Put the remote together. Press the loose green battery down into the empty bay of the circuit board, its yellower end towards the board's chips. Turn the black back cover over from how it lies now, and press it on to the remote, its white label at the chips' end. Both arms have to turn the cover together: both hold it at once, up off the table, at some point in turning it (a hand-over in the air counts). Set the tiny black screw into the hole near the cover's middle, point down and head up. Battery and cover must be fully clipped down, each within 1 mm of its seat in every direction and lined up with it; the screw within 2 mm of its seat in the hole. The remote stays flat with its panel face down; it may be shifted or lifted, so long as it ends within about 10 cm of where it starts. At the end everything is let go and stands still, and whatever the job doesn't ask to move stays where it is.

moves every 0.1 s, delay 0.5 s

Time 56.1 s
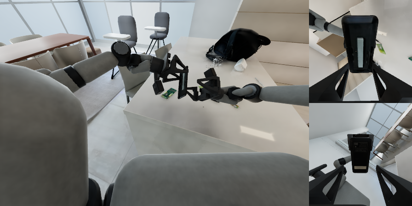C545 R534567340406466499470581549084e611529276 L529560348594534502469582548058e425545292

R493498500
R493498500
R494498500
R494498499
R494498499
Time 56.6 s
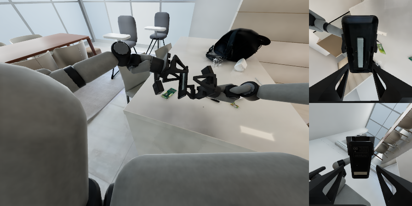C545 R530565341406466500470582549084e611529276 L529560348594534502469582548058e425545292

R495499500
R496500500500500500494
R498500500500500500494
R498500499500500500488
R499501499500500500488
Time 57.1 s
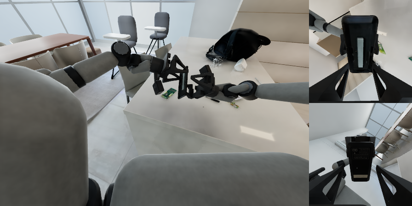C545 R528564341406466499470582549084e611529277 L529560348594534502469582548058e425545292

R499501500500500500488
R500500500501500500488
R500500500501500500488
R500499500500499501488
R500499500500500501488
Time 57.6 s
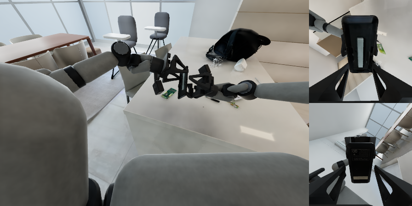C545 R527563341406466499470582548067e611529277 L529560348594534502469582548058e425545292

R499499499500499501494
R500499500500500501494
R500499500500500501494
R500499500500500501504
hold
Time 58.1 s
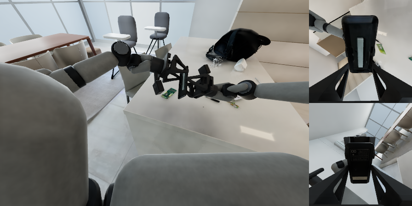C545 R527564341406467500471582549058e611529277 L530560348594534502469582549058e425545292

hold
L500499500500500500523
L500499500500500500523
L500499499500500500515
R500503500
R500502500
hold
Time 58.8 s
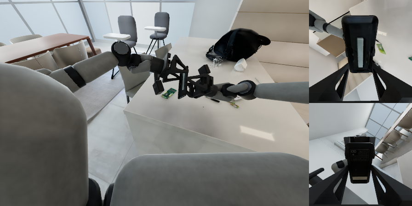C545 R527563341406465499470582549058e611529277 L530560348594534502469582549064e425545292

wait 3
R500501500 L495498500
R500501500501499499500 L490496500
R500503502503497497500 L477493500499500500500e490499491
R501505504506496496500 L468488499498499500500e485496486
R501507507509494494500 L463490497496495502500
R501506508511492493500 L462495494494493504500
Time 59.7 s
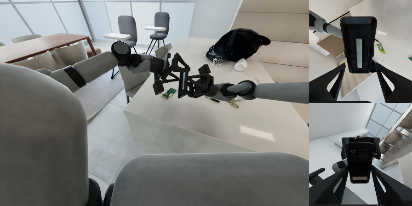C545 R527563341406465500469582549058e610529278 L529560348594535502469582549079e424545291

R500503506508494495500 L472497496496495503500
R500505507509493495500 L474498496495492505500
R502509508512491492500 L473498490492489507500
R503510512514490491500 L467498490491485509500
R501509511514490491500 L465499493491483510500
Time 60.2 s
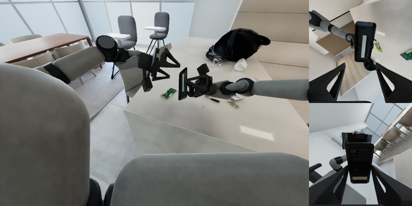C545 R527567343404475489474579556058e609530281 L515556347593537505465583543079e419540284

R500510511514489491500 L466500491490484510500
R501509511515489491500e491508515 L467498491491484509500
R501508512515490491500e491508514 L467498491491484509500
R502511511514490491500 L467499490490484509500
R502514510513490491500 L467499491491484509500
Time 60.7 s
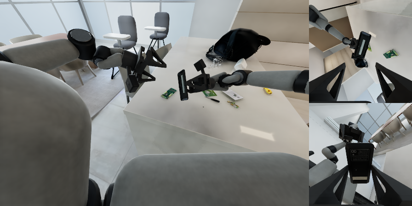C545 R529573347404493472476570567058e605531287 L502556342586549515449583523079e413526270

R501511511514490491500 L467499491491484509500
R501510511514489491500 L468499490491484509500
R501508512515489491500 L468498490491484509500
R501509512514489491500 L468498490490484509500
R501510511514490490500 L467499490490484508500
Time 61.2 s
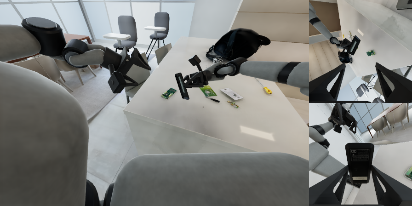C545 R530579353411519458474556579058e599533294 L486556336572565525434575494079e414512252

R501510511514490490500 L471499491491486507500
R501509512514489491500 L474499491492487507500
R502510513514490491500 L482499494495491505500
R502510512514490491500 L488499496497494503500
R502510512514490490500 L494500499498496501500
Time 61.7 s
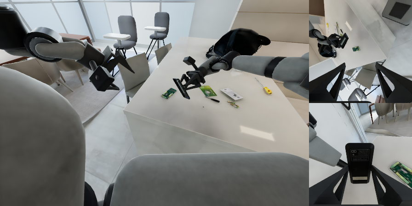C545 R532586358425545451468541586058e593533299 L471556330553580529429560464079e417505239

R502510513514490490500
R501511513515490490500
R502512512515490490500
R503511512514490490500
R504513512513490490500
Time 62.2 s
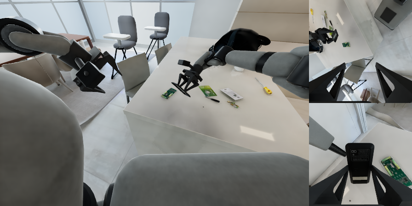C545 R534592364444568453458526587058e588532303 L463556327543586528430551449079e419502232

R503514512514490490500e487492503
R502513512514490490500e488490502
R502511513514490489500
R502510513514490490500
R503511512514490490500
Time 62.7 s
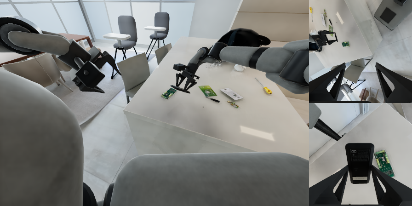C545 R535596371464587465446511584058e583530305 L463556327543586528431551449079e419502232

R503513511514490489500
R501512509512491491500
R499509507509493494500
R501507506506495495500
R502508503504497496500
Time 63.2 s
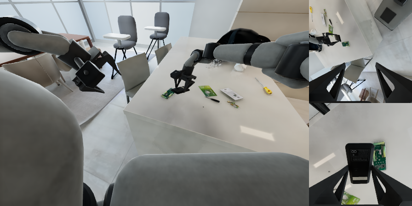C545 R537603377484598485435501576058e579527305 L463556328543586528431551449079e419502232

R500507502503498498500
R500507501502498498500
R501506502
R500507500
R499507500
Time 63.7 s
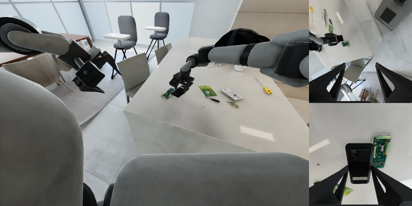C545 R538607381496600499427498568058e578526305 L463556328543586528431551449079e419502232

R501505500
R501505500
R502505500 Le499505499
R502504500 Le499505499
R502503500 L501496503
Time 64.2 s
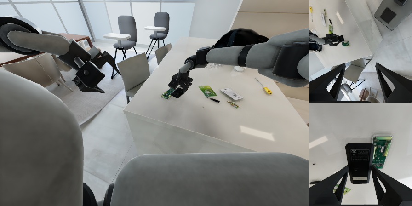C545 R537608381497600501425497566058e577527306 L463556328543586528431551449079e419502232

R501503500 L500497502
R502503500 L499503499
R501503500 L499502500
hold
hold
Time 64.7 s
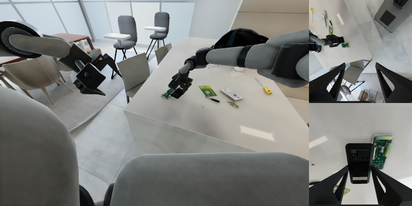C545 R537609381497600501425497566058e577527306 L464555327544586528431552449079e419503231

hold
hold
hold
hold
R496501502
